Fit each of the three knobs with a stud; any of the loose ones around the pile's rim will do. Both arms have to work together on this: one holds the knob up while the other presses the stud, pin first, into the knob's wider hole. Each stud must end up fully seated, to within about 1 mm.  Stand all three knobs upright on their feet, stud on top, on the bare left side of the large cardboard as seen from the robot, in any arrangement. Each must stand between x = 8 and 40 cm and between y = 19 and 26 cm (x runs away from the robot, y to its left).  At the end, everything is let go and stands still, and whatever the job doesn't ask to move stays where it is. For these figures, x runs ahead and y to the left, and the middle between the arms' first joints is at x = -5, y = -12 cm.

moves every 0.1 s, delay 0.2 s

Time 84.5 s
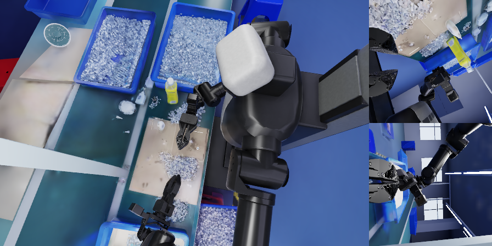C572 R491704286471479407404505529000e583703387 L488719262536523591550414502028e523645189

R496487488494497504500e478503499 L500491506507495491500
R497488488495497503500 L499491506507494491500
R497487488494497503500 L500492506506494491500
R497486488493496504500 L500491506507494490500
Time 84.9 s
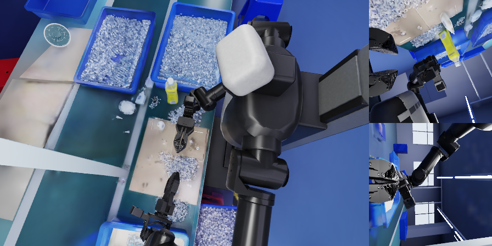C572 R489701282475472407403503525000e576704384 L487715265530510595539408497028e523647190

R496488489494497504500e477501495 L500491506506495491500
R498491494497499502500e482499505 L500491506506495491500
R502496497 L499490507507494490500
R503496498 L500492506507495491500
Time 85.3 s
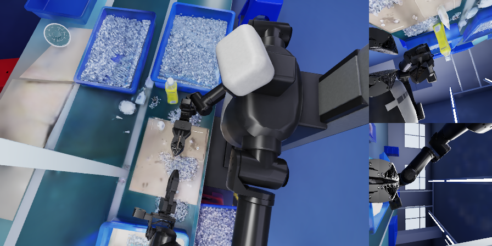C572 R486698279479465409403501522000e571705381 L487711267523498597526404492028e524649190

R502495499 L501493505506495492500
R502495499e491498508 L500492505505495492500
R502495499e489498510 L501494504505496492500
R502500499 L500494504504497494500
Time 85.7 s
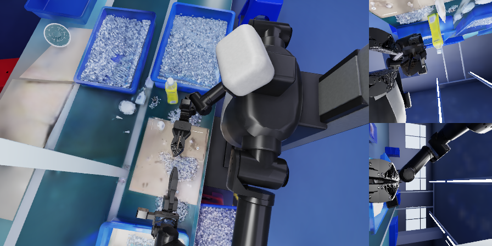C572 R487697279479464409403501522000e569705383 L487708270514486598515402484028e525650190

L500495504504497495500
L500495504504497495500
L501496503504497495500
Re490498510 L501496503503497495500
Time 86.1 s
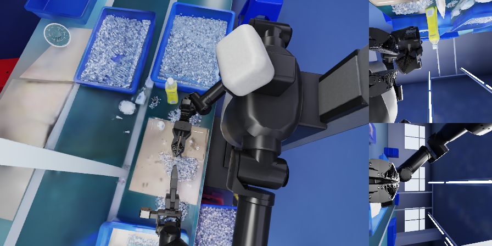C572 R487697278480464409402500521000e567704385 L486705271508480598508402479028e525650190

Re490497510 L501496503503498496500
L501497502502498497500
L500497502502498497500
L500498502502499497500
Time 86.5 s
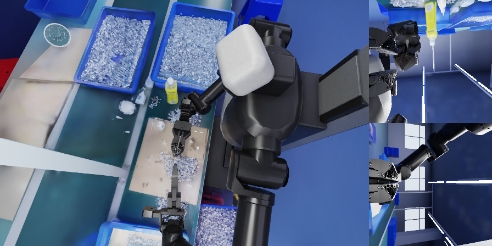C572 R487697279480464409402500521000e565704387 L487703272503475597503403475028e526651190

L500497502502499497500
Re492498507 L499497502502498497500
Re492498507 L500497502502498497500
L501497502502498497500
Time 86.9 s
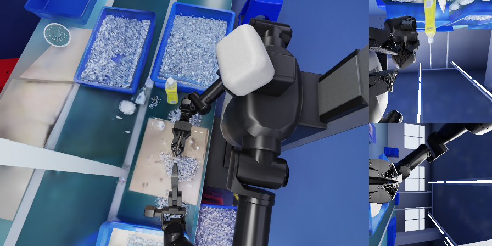C572 R487697279479464409402501522000e565704387 L486702273500473596499404473028e526651190

L501497502502498497500
L500498502502499498500
L500498502502499498500
L499497502502498497500
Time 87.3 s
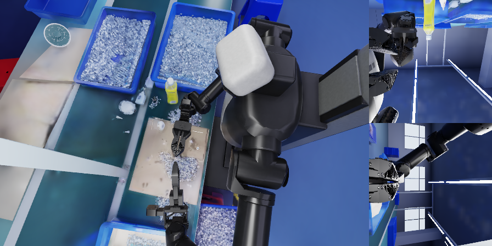C572 R487697278480464409402500521000e563703389 L487701274496470595496405470028e527650190

Re493498505 L500497502502498497500
Re494498505
hold
hold
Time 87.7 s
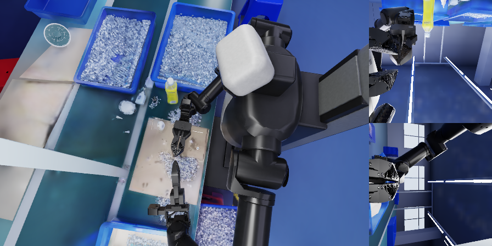C572 R487697279480464409402500522000e563703390 L487700275493468595493406468028e527651190

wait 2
R504500514503502498527
R509500528506504496527
R509499523504502498523
R510496520506504497509
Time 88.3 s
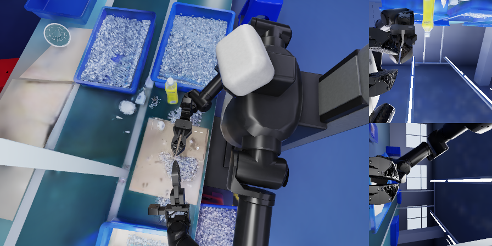C572 R489698284476469408403503525019e565701396 L486700275493468595493406468028e527651190

R511496524509507493500
R515493529512508492500
R517491526513508492500
R517489525513508492500e526467539
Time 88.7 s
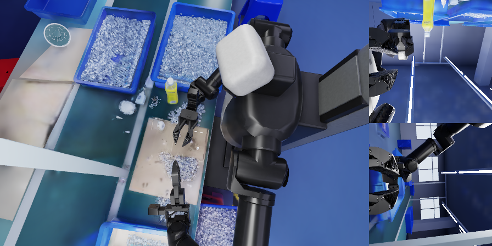C572 R492699293465484408406508534027e574693412 L486700275493468595493406468028e527651190

R517490524512508492500e524466534
R517489524512508492500
R517492524513508491500
R516499523512508492500
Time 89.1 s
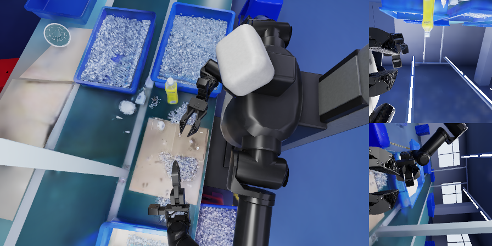C572 R498697304453508412413512548027e583679427 L486700275493468595493406468028e527651190

R516507523512508492500
R515519521512507492500
R513523518510506493500
R509520512507504495500
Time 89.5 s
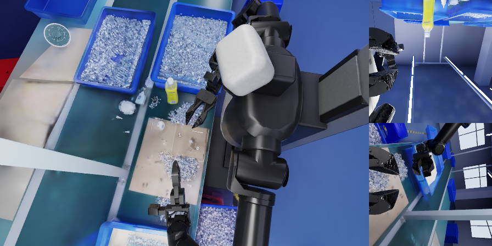C572 R504700314445529422421512560027e585667436 L486700275493468595493406468028e527651190

R509522511506504495500
R509528512507505495500
R511531513507504494500
R510531513507504494500
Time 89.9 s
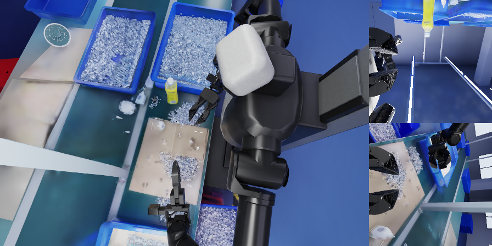C572 R507711319442541430427511567027e587663438 L486700275493468595493406468028e527651190

R510533515508505494500
R510532514508505494500
R510532513507505494500
R509532513507505495500e510509492
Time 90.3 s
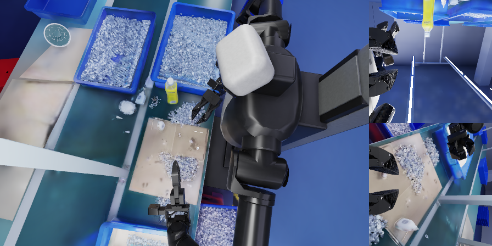C572 R511724325441554439432509573027e589663437 L486700275493468595493406468028e527651190

R509532513508505495500e510510492
R508531514508506494500
R509530513507505494500
R509528512506505495500
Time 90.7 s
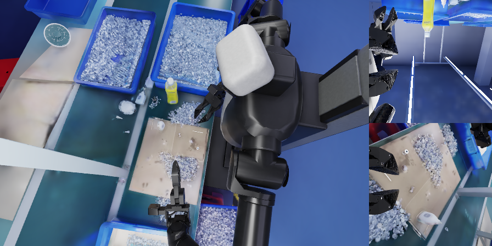C572 R514737331442564451439505579027e592666434 L486700275493468595493406468028e527651190

R506518507504503497500
R506515505503502497500
R504515506503503497500
R505515506503503497500
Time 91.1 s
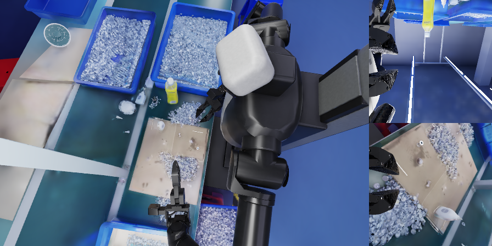C572 R516745335443571458443502582027e593669432 L486700275493468595493406468028e527651190

R504512504503502498500
R504510504502501498500
R503508503502501499500
R502507503
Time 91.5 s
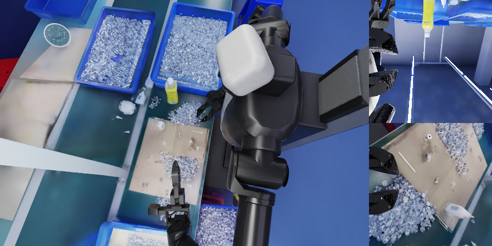C572 R518750337444574463445501584027e594671431 L486700275493468595493406468028e527651190

R503506501501501498500
R503505502
R500504502501501499500
R500505503
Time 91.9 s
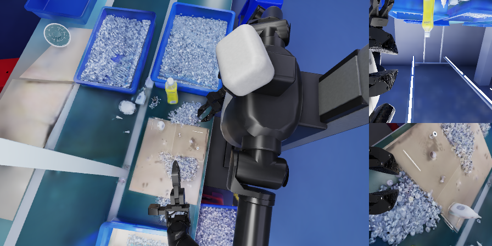C572 R519753338445576465446500584027e594672430 L486700275493468595493406468028e527651190

R500502501
hold
hold
hold
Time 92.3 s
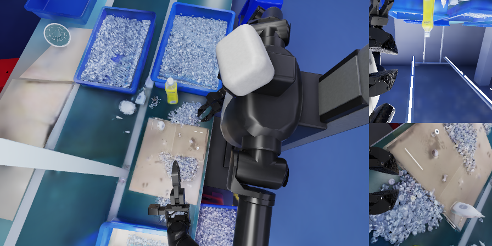C572 R519754339445576466447500585027e594673429 L486700275493468595493406468028e527651190

R500505500500500500483
R500511500500500500483
R501509500500500500487
R500507499500500500495
R500507499
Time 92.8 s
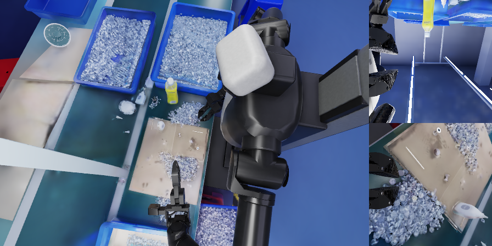C572 R519757339445576466447499585012e594673429 L486700275493468595493406468028e527651190

R500506500
R500505500
R499505499
R499506500
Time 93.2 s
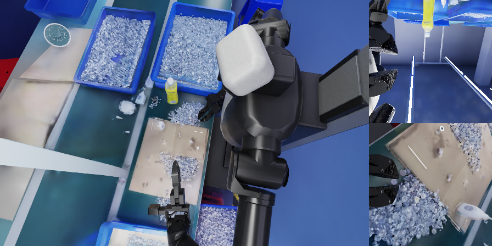C572 R519759339445576466447500585011e595674428 L486700275493468595493406468028e527651190

R499506502
R499507503
R499508504
R499507505
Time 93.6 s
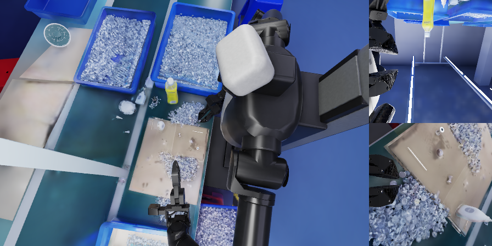C572 R519760338445576465447501585010e595675427 L486700275493468595493406468028e527651190

R499505506
R499505506502501500490
R499505506502501500490
R500505505502500500495
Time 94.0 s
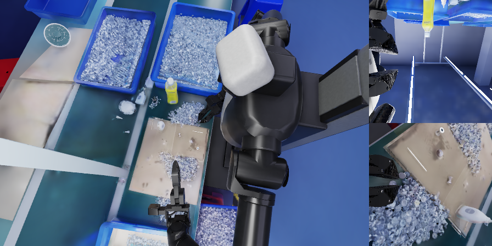C572 R519761338445576465447500585005e595675427 L486700275493468595493406468028e527651190

R501504504
R502504504
R502504503
R501504503
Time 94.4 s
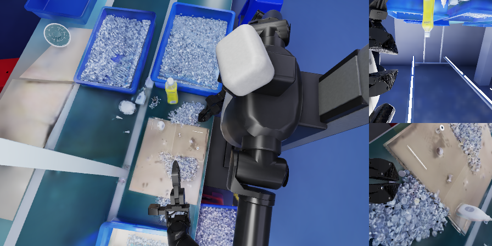C572 R518761338444575465447500585001e595675428 L486700275493468595493406468028e527651190

R501504504
R502504504
R502504503
R501504504
R501504504
R502504504
R502504503
R501504503
R501504504
R502504504
R502504503
R501504504
R501493504
R502483503
R498473498499499501500
R495467493496498502500
R492465489494496504500
R491464484492495506500
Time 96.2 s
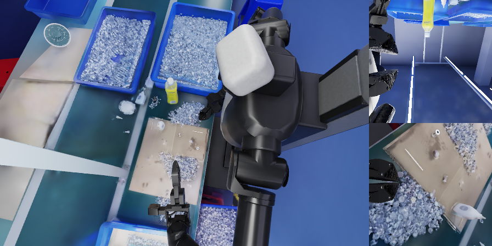C572 R518752338445575464446501584000e594672430 L486700275493468595493406468028e527651190

R488465479490493508500
R486467476489492508500
R485469475488492509500
R485469474487492509500
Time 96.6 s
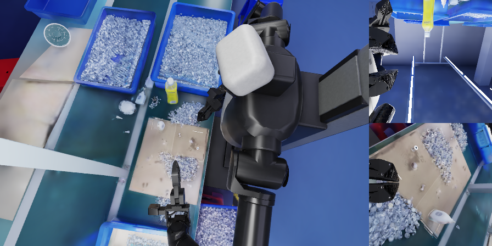C572 R514738329442563449438506578000e592669433 L486700275493468595493406468028e527651190

R487473476488491508500
R485472475488491509500e501510493
R485472475487492509500e502515489
R484472476487493509500
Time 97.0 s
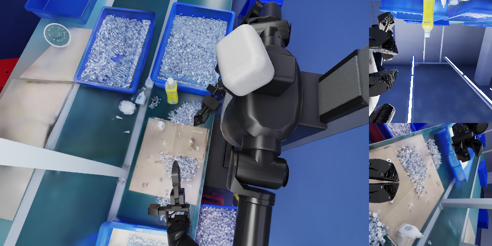C572 R508725318443544430427511567000e591670432 L486700275493468595493406468028e527651190

R484476476488492509500
R484477474487492509500
R484482474487492509500
R484484474487492509500
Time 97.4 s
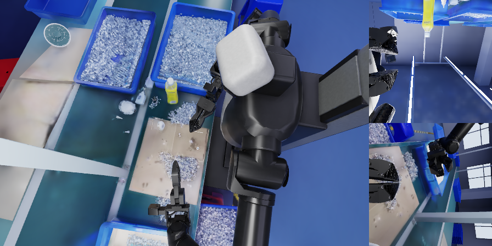C572 R503713307448521417418513555000e589679426 L486700275493468595493406468028e527651190

R484487475488492509500
R485487474488492509500
R484488474488492509500
R484488474487492509500e481528460
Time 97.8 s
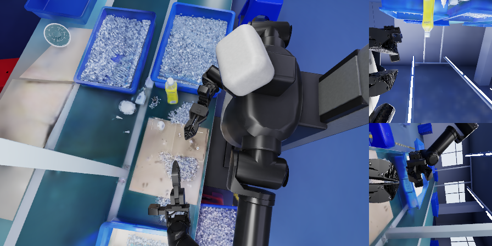C572 R497706296458499409410511542000e584690416 L486700275493468595493406468028e527651190

R489494485493496505500e489517474
R489495487494497504500
R490491485492495505500
R490492483492495505500
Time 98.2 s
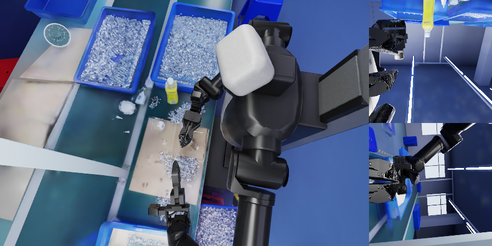C572 R493702288467482407406506532000e577698404 L486700275493468595493406468028e527651190

R494497491496497503500
R494497493497498502500
R495495492496497503500
R495495491496497503500
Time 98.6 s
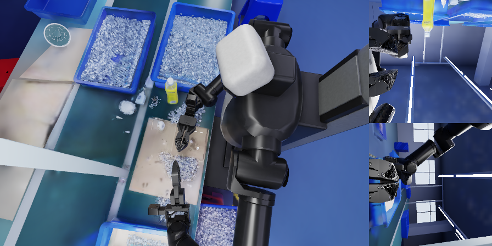C572 R490700284473473407404504527000e571702396 L486700275493468595493406468028e527651190

R495497493497498502500
R497497494497499501500
R498497494497499501500
R498498495497498502500
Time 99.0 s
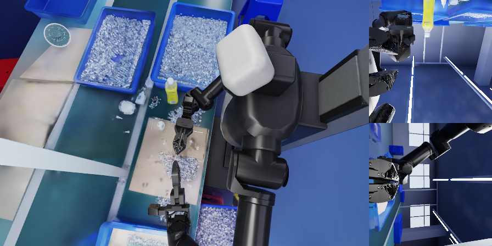C572 R488698281477468408403502524000e568703391 L486700275493468595493406468028e527651190

R497497495498498502500
R496498495498499501500
R498498497
Re496499502
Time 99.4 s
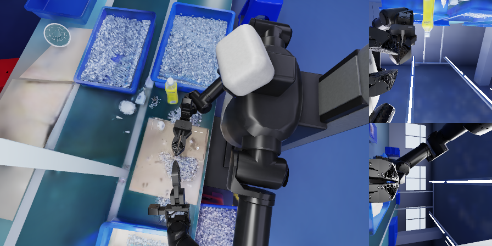C572 R487697279480464409402500522000e565704388 L486700275493468595493406468028e527651190

Re496499504
hold
hold
hold
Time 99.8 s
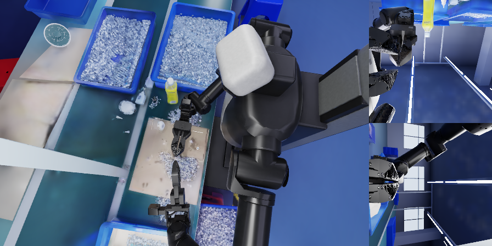C572 R487697278480464409402500521000e565703390 L486700275493468595493406468028e527651190

hold
R505501514504501499527
R509502528508501497527
R512499532511502496523
R512495528513503495509
R515492524515502495500
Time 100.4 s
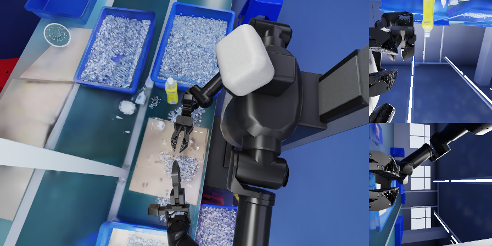C572 R490698287476475406403503524025e568699401 L486700275493468595493406468028e527651190

R515491523516502495500
R515490522516503495500e514471539
R515491521516503495500e512470534
R515490521515503495500
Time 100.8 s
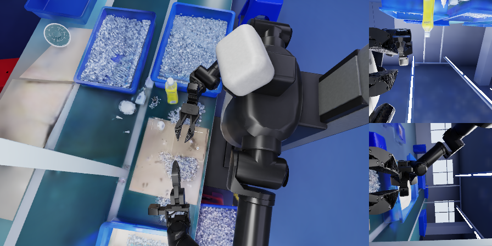C572 R495698297471500404405506529027e574688419 L486700275493468595493406468028e527651190

R514490522516503495500
R514493521516502494500
R513493521516502495500
R512503521516503496500
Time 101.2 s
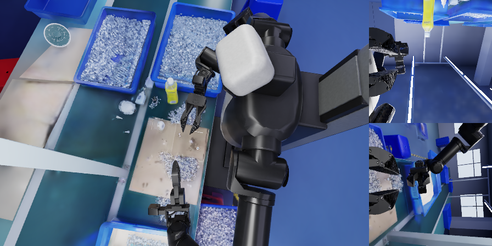C572 R501697306468526409407509535027e576676431 L486700275493468595493406468028e527651190

R512510521516503496500
R511520519515502495500
R509523517513502496500
R507520512510502497500
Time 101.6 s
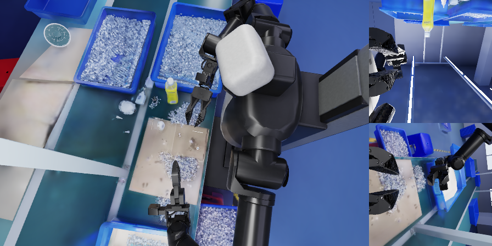C572 R506703314467549419409508542027e574668437 L486700275493468595493406468028e527651190

R508521511509501497500
R509527511510501497500
R509528511509501496500
R509527511509501496500
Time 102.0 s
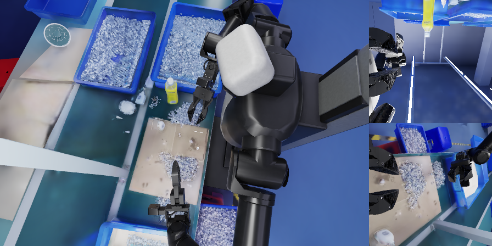C572 R509714321468563429411506546027e572669437 L486700275493468595493406468028e527651190

R508530514511502496500
R508528511510502496500
R508528511509502496500
R509530512510502495500
